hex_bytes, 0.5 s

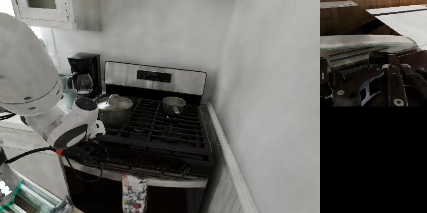R -337 537 570, -33 90 28, -92 -37 11, 0. Camera 525, 4 42 91, 100 -9 0

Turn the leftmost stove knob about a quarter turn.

8157E08357F57F2803FFF
